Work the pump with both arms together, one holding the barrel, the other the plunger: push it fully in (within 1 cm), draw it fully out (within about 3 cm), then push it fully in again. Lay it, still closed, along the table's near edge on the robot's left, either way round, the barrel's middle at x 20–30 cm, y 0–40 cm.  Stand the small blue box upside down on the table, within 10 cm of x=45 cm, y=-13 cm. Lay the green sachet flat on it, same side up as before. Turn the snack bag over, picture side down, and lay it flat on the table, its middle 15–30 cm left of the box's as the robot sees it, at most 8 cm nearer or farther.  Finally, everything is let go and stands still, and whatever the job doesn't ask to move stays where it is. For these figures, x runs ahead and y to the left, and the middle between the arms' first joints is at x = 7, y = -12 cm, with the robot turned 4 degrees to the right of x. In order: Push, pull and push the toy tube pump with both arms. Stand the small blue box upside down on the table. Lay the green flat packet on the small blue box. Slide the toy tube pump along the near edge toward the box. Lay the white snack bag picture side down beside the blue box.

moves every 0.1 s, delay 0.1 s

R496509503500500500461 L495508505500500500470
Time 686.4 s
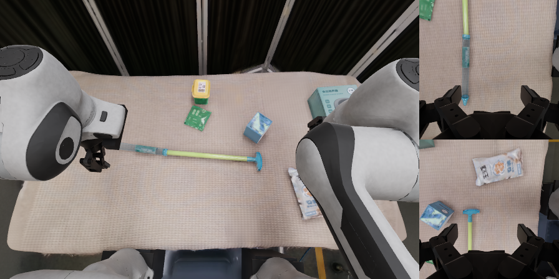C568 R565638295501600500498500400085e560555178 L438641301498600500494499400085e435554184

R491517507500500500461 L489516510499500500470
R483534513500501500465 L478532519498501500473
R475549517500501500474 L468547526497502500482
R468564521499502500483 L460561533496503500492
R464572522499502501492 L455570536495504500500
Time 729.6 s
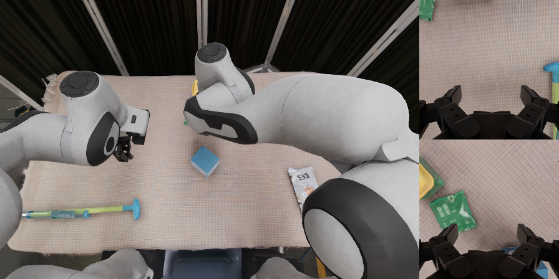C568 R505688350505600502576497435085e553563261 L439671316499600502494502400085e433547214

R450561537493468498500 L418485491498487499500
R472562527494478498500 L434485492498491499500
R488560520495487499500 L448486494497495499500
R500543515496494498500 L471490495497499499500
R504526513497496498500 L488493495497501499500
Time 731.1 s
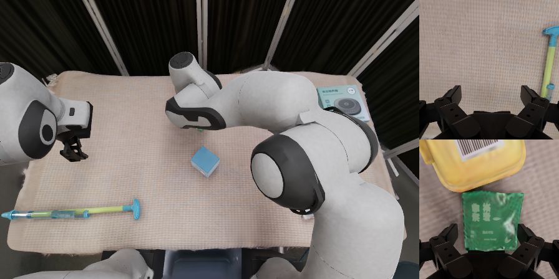C568 R489711361508600498593492463085e545586281 L409665314500600500510500401085e431547211

R500498499
R500498499
R500499498
R500499498
R500499498
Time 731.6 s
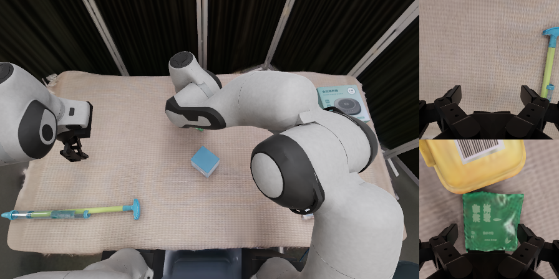C568 R489711361508600498593492463085e545586281 L409665314500600500510500401085e431547211

R500499498
R501499498
R501499498
R501499499
R501499499
R501499499
R501499499
R501499499
R501502499
R502505499500501500500
R502507499
R503509498
R502509499
R502508499
R502506499
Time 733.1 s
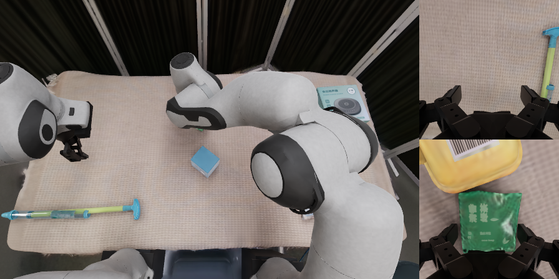C568 R490712360508600497592491463085e545586281 L409665314500600500510500401085e431547211

R503505499
R504504499
R506504498501501502500
R507504498502501504500
R508503498503501506500
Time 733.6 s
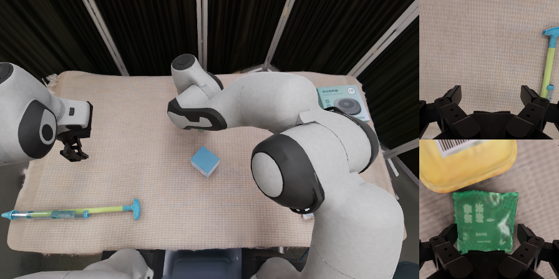C568 R492713359509600496592491462085e545586281 L409665314500600500510500401085e431547211

R508503497504500507500
R510502496504500508500
R508502495503500507500
R507501495502500505500
R504500495501500503500
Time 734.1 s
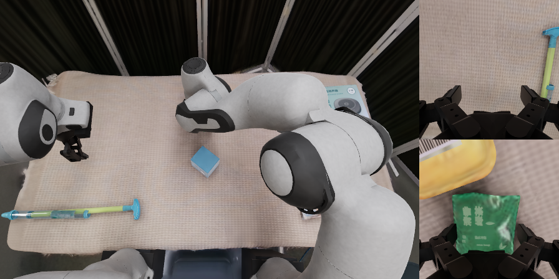C568 R495714359503600499592497462085e548584281 L409665314500600500510500401085e431547211

R500500496
R498500497
R497500497501500503500
R497500497501500503500
R497500498
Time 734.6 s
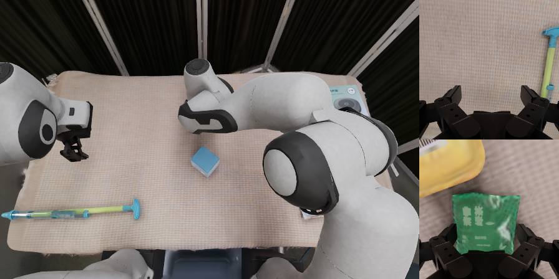C568 R496714359502600499592498462085e549584280 L409665314500600500510500401085e431547211

R498499499
R499499500
hold
hold
hold
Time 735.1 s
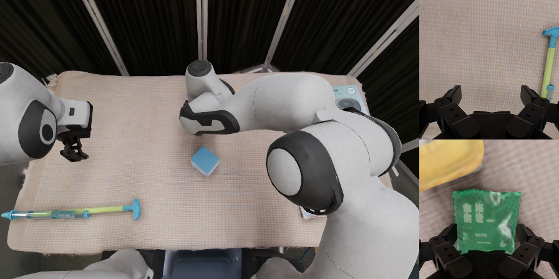C568 R495714358500600500592500462085e550583280 L409665314500600500510500401085e431547211

hold
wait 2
R500501501500500500475
R500501501500500500475
R500500500500500500479
R500501500500500500483
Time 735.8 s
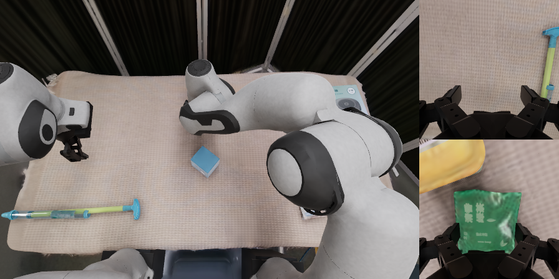C568 R495714358500600500592500462075e551582280 L409665314500600500510500401085e431547211

R500500500500500500485
R500500499500500500485
R500488499500500500485
R500477499
R501463499
R502452498
R503442493
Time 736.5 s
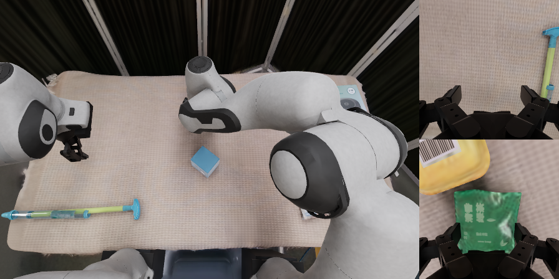C568 R494709359498600501592502462074e551580278 L409665314500600500510500401085e431547211

R504436489
R504432470
R505430452
R507442428498500497490
R509454411499500497490
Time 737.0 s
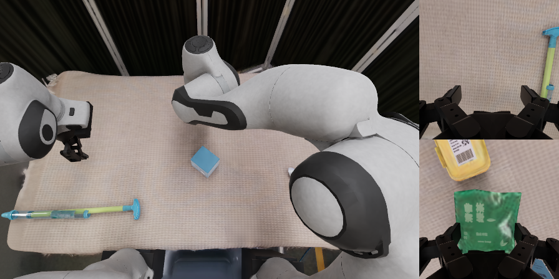C568 R493687354497600501592503462074e553568267 L409665314500600500510500401085e431547211

R512472400499500496490
R514484396500500496490
R514495400502501497490
R514501406503501498490
R514503423503501498490
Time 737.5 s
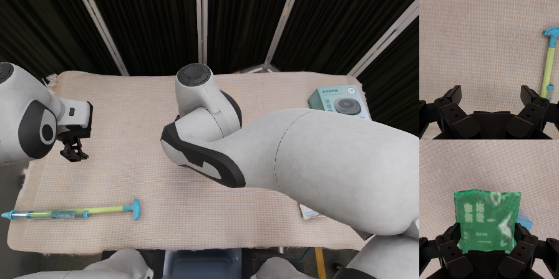C568 R493679320499600497593500462074e551552241 L409665314500600500510500401085e431547211

R512503439504500498490
R507499465504500499490
R502496484504500500490
R499493496503500501490
R496493501
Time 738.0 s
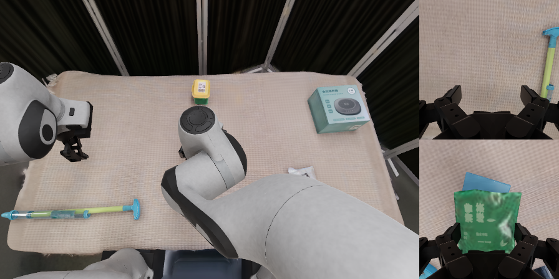C568 R498682301501600499592498462074e548548223 L409665314500600500510500401085e431547211

R494494502
R494495502
R494495502
R495496501
R496497500
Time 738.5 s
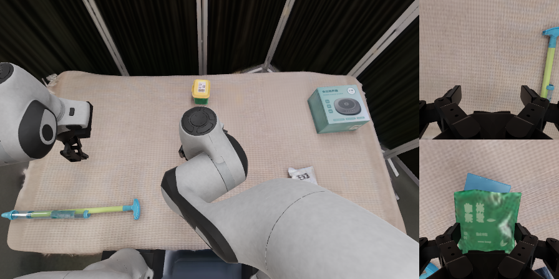C568 R497681301500600500592500462074e548548222 L409665314500600500510500401085e431547211

R498498501
hold
hold
hold
hold
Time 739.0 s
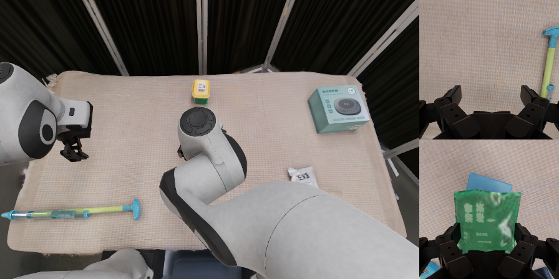C568 R497680301500600501592500462074e548548221 L409665314500600500510500401085e431547211

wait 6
R503507508
R506513516
R508520523
R509526527
R505527522
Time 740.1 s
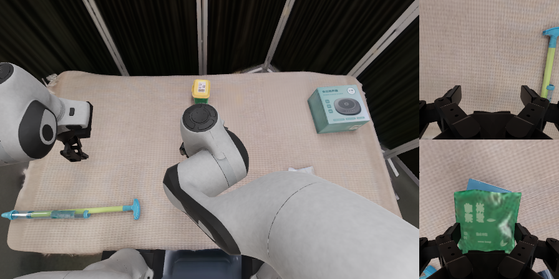C568 R499682304501600501593500463074e549548225 L409665314500600500510500401085e431547211

R501526515
R497523508
R496520505
R496513504
R497508504
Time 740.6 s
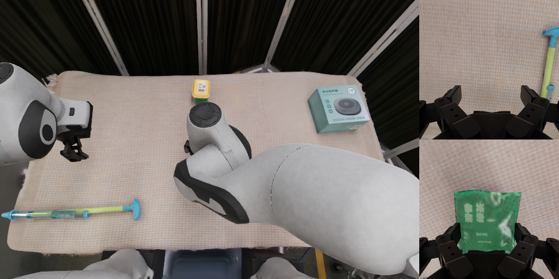C568 R500691308500600499593499464074e550551237 L409665314500600500510500401085e431547211

R497503504502502500490
R497501505502502500490
R498501503
R499501502
hold
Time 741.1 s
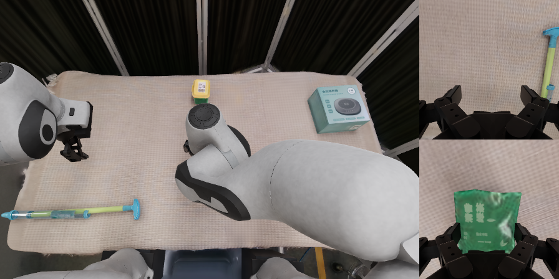C568 R500691309500600500593500462074e551551239 L409665314500600500510500401085e431547211

hold
hold
hold
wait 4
R499500499500500500514 L491504493500500500470
R499500499500500500510 L481507487500500500470
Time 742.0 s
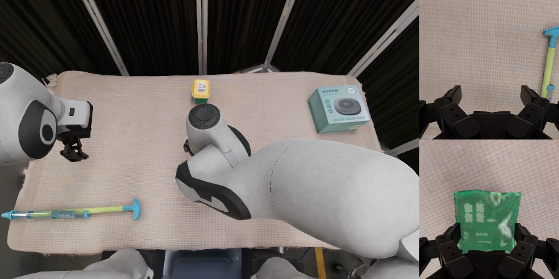C568 R500692309500600500592500462074e551551239 L409665314500600500510500401083e431547211

R500486500500500500510 L462515474500501498473
R500472500 L446520463500501498483
R485459492497513499500 L433524453501502497492
R472449482494524498500 L428527448501502496500
R449461469492533496500 L427528447501503495500
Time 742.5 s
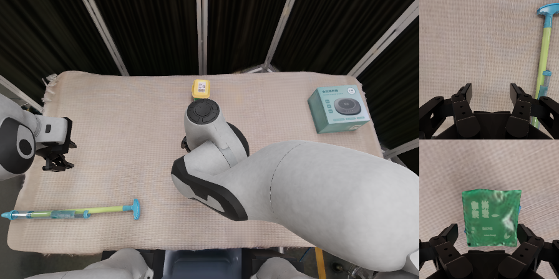C568 R496685309499600498588500453084e549551236 L390673301505600501510500400055e428547210

R432478460492538496500 L427528448500504495500
R421498453491538495500 L426530450499504496500
R417513451489538495500 L425531452499504496500
R417523454489536495500 L423531454498503495500
R417528459488535495500 L419531455498503496500
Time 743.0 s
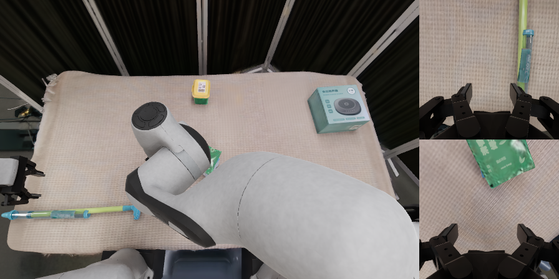C568 R471680295501600493561494421084e545552236 L368682282512599504506503400055e424548212

R417530461488532494500 L418530456496503497500
R418531463489531493500 L419531456495504498500
R420530466490528492500 L431527464494504499500
R422528467491525492500 L443524471494504499500
R435522473493519492500 L464516485494503498500
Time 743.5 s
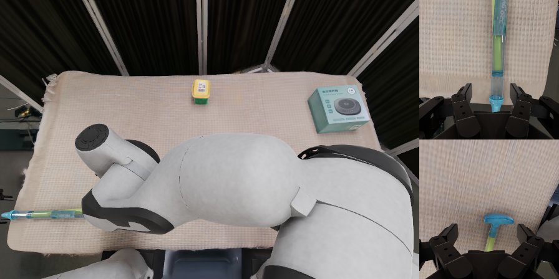C568 R440689279499598481525482405084e533562252 L342691265515599506505505400055e416550232

R447517480495515493500 L481509497496503497500
R468511491497509494500 L492504505497502497500
R485506498498505495500 L497501508499501497500
R497503503499502496500 L499499507499501497500
R502501504500501496500 L499499506499500497500
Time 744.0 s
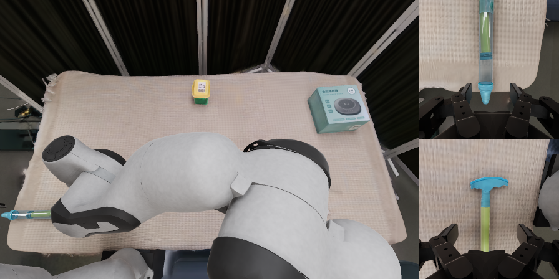C568 R423694272500597476509476403084e522572258 L335694261515599501503501400055e412554242

R504501502500500497500 L498499505
R504500499500499497500 L498500503
R502500498 L499501501
R501500498
hold
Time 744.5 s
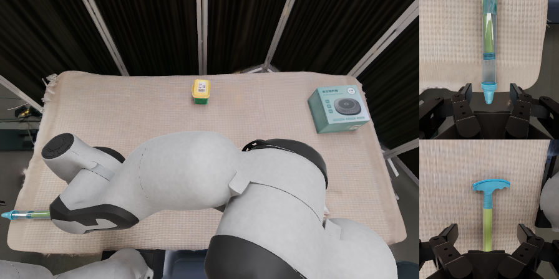C568 R424694273502597476508476403084e521572258 L335694263517598501502500400055e411554244

hold
hold
hold
hold
hold
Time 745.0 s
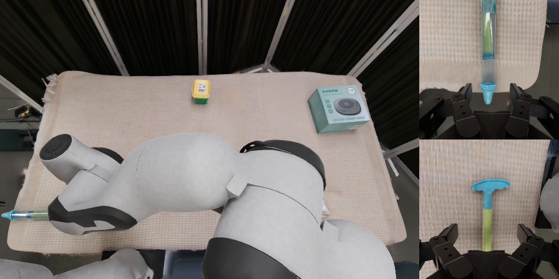C568 R423694273503597476509476403084e521573258 L335694262517598500502500400055e411555245

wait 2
R501509498500501500460 L502508503
R501518496500501500460 L503518504501501500500
R501526494500501500460 L504526504
R500532493500501500465 L503532500
R499533493501501501474 L501533497498502502500
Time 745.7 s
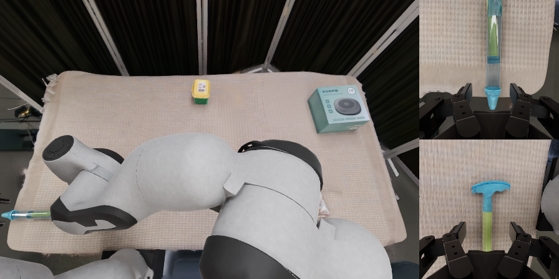C568 R424697272504597475508475404058e520574258 L337697265519598503504502400055e410556246

R498531493501501502483 L499532495498502502500
R498528494501501502492 L498529495498502503500
R498526494 L498527495499502503500
R499519497 L496520495499502503500
R498513498502501502500 L495513496499503503500
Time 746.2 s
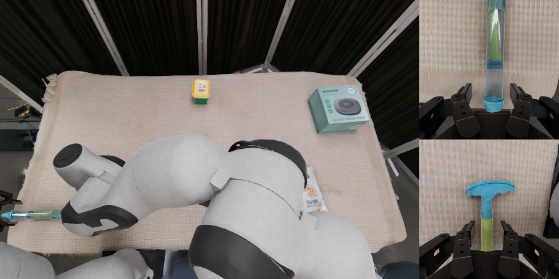C568 R424706270504596474507474404036e517578260 L339707265520598502504501400055e407560253

R498508499502501502500 L494507496499503503500
R498505500503501502500 L493504497499502503500
R498504500503500502500 L493503498500502503500
R499504499502500502500 L493503497500502503500
R500504499 L495503497
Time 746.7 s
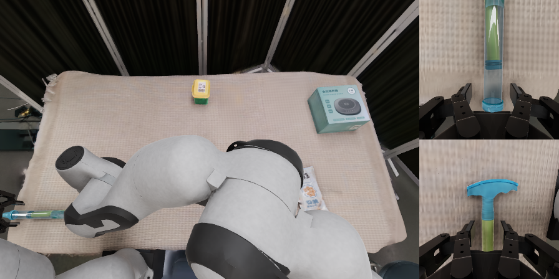C568 R424708270503597475507475403036e516579261 L338709264519598501502501400055e406561254

R501503499 L497503498
R501502500 L499502499
hold
hold
hold
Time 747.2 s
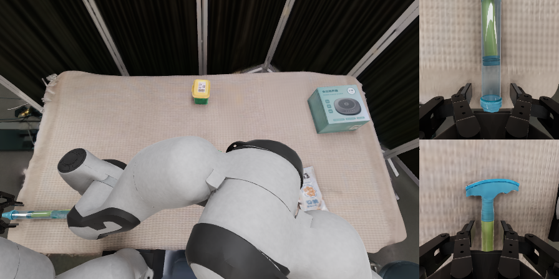C568 R424709269502597476507476403036e516579261 L338709264518598501501501400055e405561255

hold
hold
R500499500500500500463 L500499500500500500460
R500499500500500500463 L500499500500500500460
R500499500500500500467 L500499500500500500460
R500499500500500500476 L500499500500500500460
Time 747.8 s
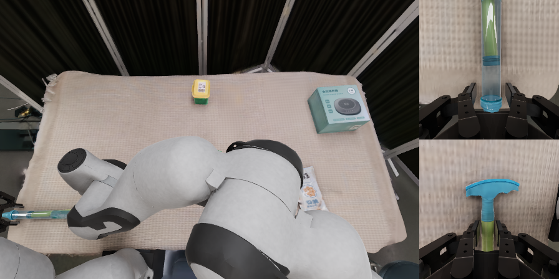C568 R424709269502597476507476403021e516579261 L338710264518598501501501400038e405561255

R500499500500500500482 L500499500500500500467
R500499500500500500482 L500500500500500500473
R500499500500500500482 L500500500500500500473
L500500500500500500473
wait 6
R500495500 L500495500
R500491500 L500491500
R503481502 L503481502
R507471504 L507471504
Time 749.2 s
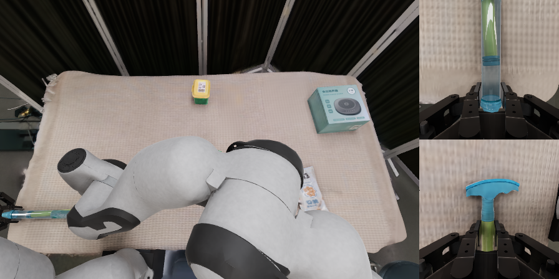C568 R424709269502597476507476403018e517578260 L337709264517598501501501400026e406561254

R518459510 L521460510
R529451516 L535453515
R542447525 L555450523
R550447531 L569450528
R555451535 L582454531501498497490
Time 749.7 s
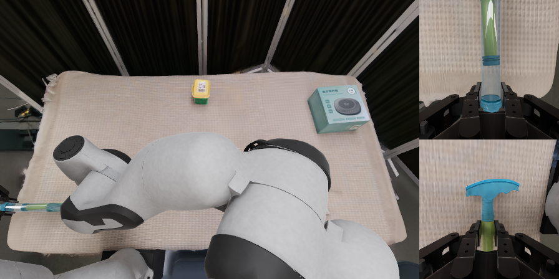C568 R430694276501597476506476403018e524570257 L344694272514599499500499400026e414553240

R555456535 L591458532502498496490
R553465533 L593467531502498496490
R549473531 L593475529502499496490
R543484525 L585484525501499497490
R537492521 L577491521500499497490
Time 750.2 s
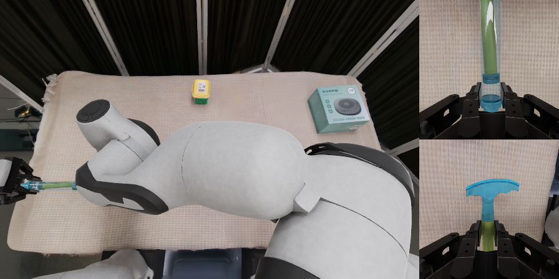C568 R447682291503598478507478403018e535561252 L368683286515599501500501400026e422548219

R527497514497499501490 L561496513499499497490
R519499509497499501490 L547498507
R511499502497499501490 L530499501
R505499499497499501490 L520499497
R503499497497499501490 L514499495
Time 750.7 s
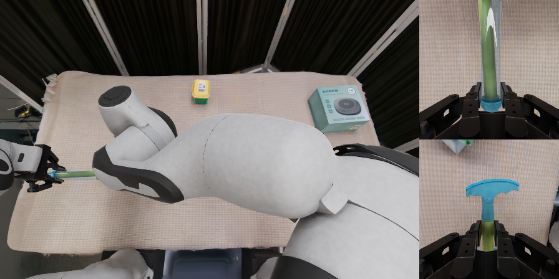C568 R456681297503598478506478403018e539559251 L384682293516599501500501400026e425548213

R502499497497499501490 L513499494
R502499497497499501490 L513499494
R502499497497499501490 L513499495
R501498497 L511498495
R500498497 L508498497
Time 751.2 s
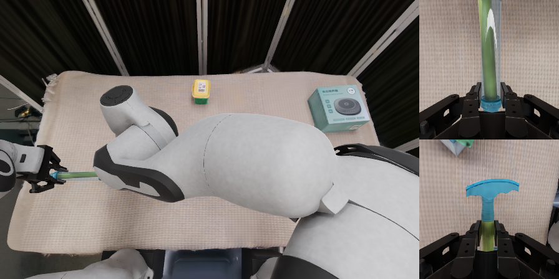C568 R457681297503597477507477403018e539559251 L386682292517599501501501400026e425548212

R499498498 L505498498
R498498498 L502499499
R497499498
R496500498
R496500499
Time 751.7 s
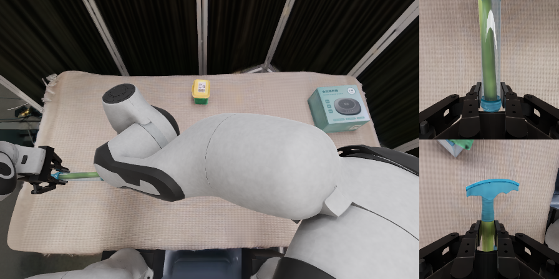C568 R458681297503597476507476403018e539559250 L387681291517598501501501400026e425548210

R496500499
R496500499
R499500499 L497501500
R503500499 L493501500
R512500500 L484500500
R521500500 L475500500
R534500502 L462500502
R544501503 L450499503
R552501503 L441500504
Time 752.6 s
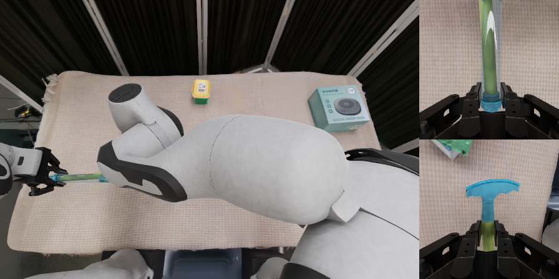C568 R461681296501597474508474404018e541558249 L385681290519598501502501400026e424548210

R556501503 L436502505
R557502502503501499490 L435503505
R557502502503501498490 L435503505499501503490
R553502501503501498490 L439504505498501503490
R549502501502501498490 L443504505498501503490
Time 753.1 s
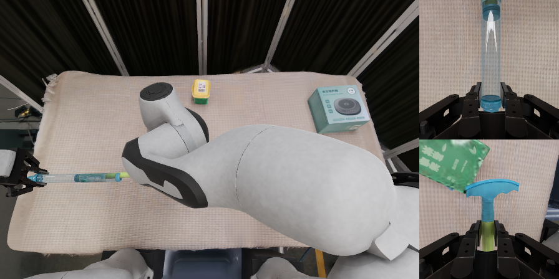C568 R476680297501597474508474404018e545553242 L370680290520598502503502400026e422548218

R540502501502501498490 L451504505498501503490
R532502501503500498490 L457504504498501503490
R522502501503500498490 L465503504499501503490
R516502501503500498490 L471503503499501503490
R512502501503500498490 L475503502
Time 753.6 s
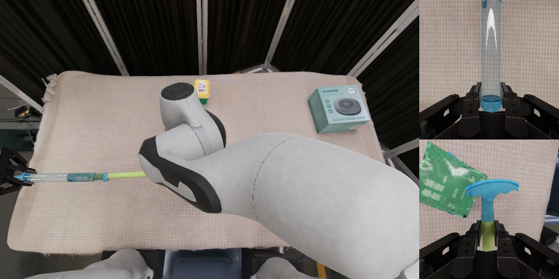C568 R486680297501597474507474404018e547551237 L361681290520598502502501400026e421548226

R511502501502499498490 L478503502
R507503502502499498490 L482503502
R503502502 L486503502
R493502502 L496503501
R484502502 L507503501
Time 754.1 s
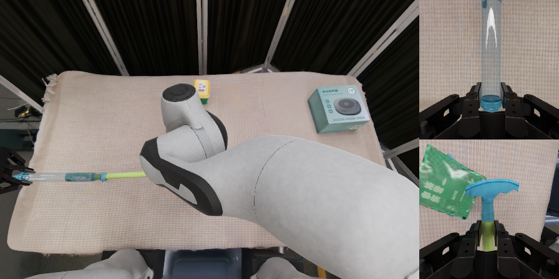C568 R486680297501597474507474404018e547551236 L360680291519598502501502400026e420548227

R471502502 L519503501
R459502502 L532503501
R447502503 L542503501
R440503504 L547503501
R439504504 L548503501
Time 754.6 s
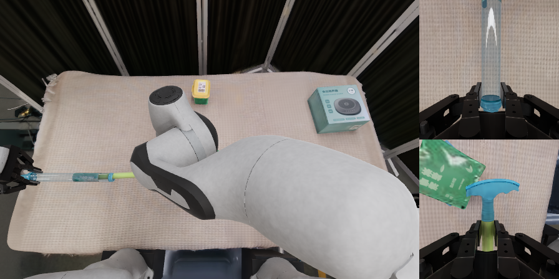C568 R480680296502597476506476403018e546552238 L368681291519598499501499400026e421548223

R439504505 L548503501
R444504505 L544503500
R448503504 L540503500
R457503504 L531503500
R464502503 L523503500
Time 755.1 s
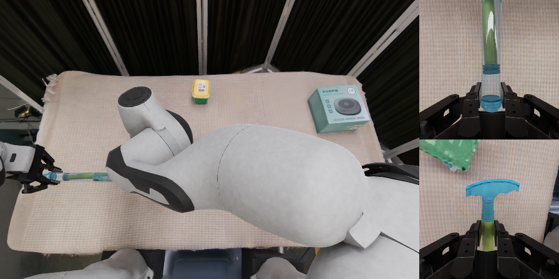C568 R464680296502597477507477403018e542555245 L383681291519598499500499400026e424548213

R474502503 L514503500
R480502503 L507503500
R485502502 L503503501
R487502502 L502503501
R488502502 L501503501
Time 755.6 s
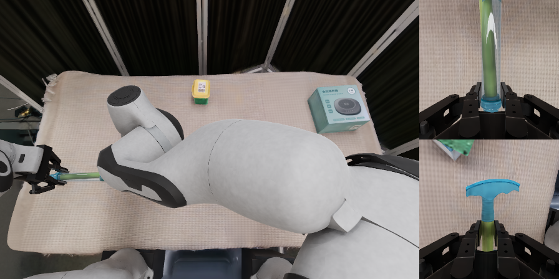C568 R460680296501597477507477403018e540557248 L387681291519598500501499400026e425548210

R488502502 L501503501
R489502501 L500503501
R492501500 L499502501
R495501500
R496499499
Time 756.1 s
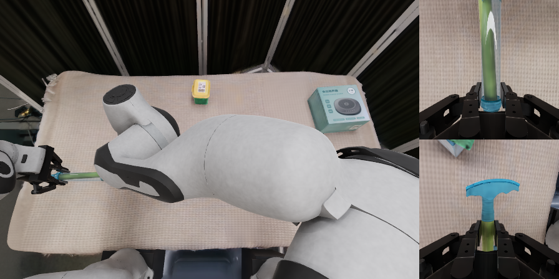C568 R458681297503597476508476403018e539559250 L387681291518598500502500400026e425548210

R496499498
R497499498
R497499499
R498499499 L502500500
R498499499 L502500500
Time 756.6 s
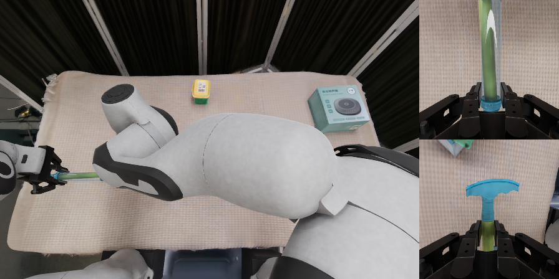C568 R457681297503597475507475403018e539559251 L387681291517599501501500400026e425548210

R498499499501500501540 L502500500
R498499499501500501540 L502500500
R498499499501500501540 L502500500
R502501501500501501540
R505502503500501500540 L497499501
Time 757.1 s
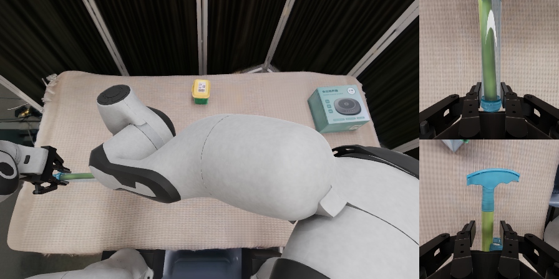C568 R455680296503597476508476403044e538559251 L388682291517599500500500400026e425548210

R507502504500501500540 L496499501
R506502503500501500532 L496499500
R505502502500501500524 L497499500
R504502501500500500515 L497499500
R502502499500500500507 L497499501
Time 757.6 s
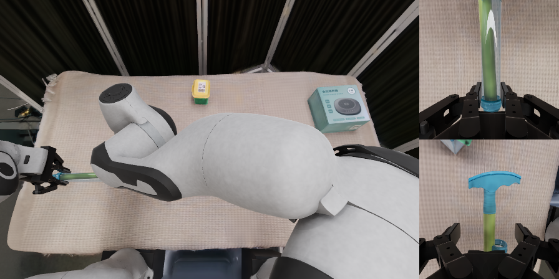C568 R456681297503597476507476403081e538559251 L388682291517599501501501400026e425548210

R501501498 L498499501
R501501498 L498499501
hold
hold
hold
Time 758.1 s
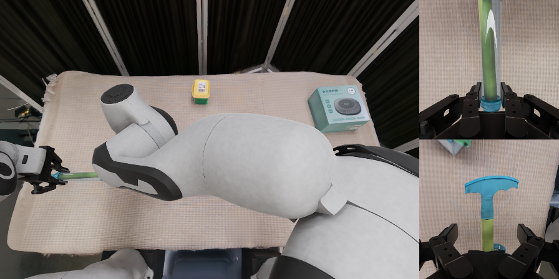C568 R457681297503597475507475403085e538559251 L387681291517599501501501400026e425548210

hold
hold
R503486500
R506473500
R507464519501490502500
